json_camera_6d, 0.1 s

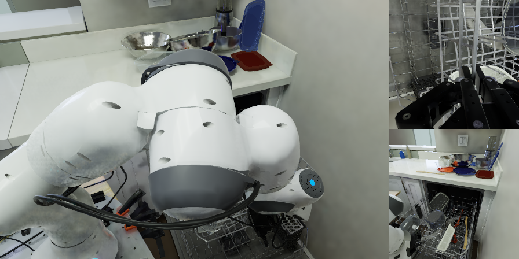R 226 279 880, -14 45 88, -33 -86 39, 10. Camera 547, -1 -77 -64
{"arm": {"position": [0.226, 0.279, 0.880], "rotation": [-0.934, 0.237, -0.268, -0.330, -0.860, 0.389], "gripper": 0.010}}

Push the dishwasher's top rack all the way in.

{"arm": {"position": [0.226, 0.279, 0.881], "rotation": [-0.934, 0.238, -0.267, -0.330, -0.860, 0.388], "gripper": 0.000}}
